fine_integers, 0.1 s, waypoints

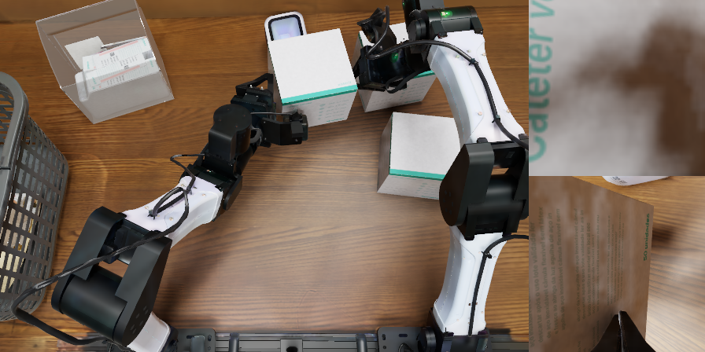R 477 -113 162, 12 62 -77, 19 -78 -60, 0. L 452 41 176, 88 -36 -30, -34 -5 -94, 62. Camera 30 24 915, 33 3 -94, -1 -100 -4
47666,-11256,16193,-24635,-1890,-2360,0,45150,4149,17556,-13584,16803,-13874,6185

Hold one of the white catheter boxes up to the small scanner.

43876,-5709,17286,-23114,-2376,-1007,0,39352,2103,18865,-15208,14510,-14631,6194
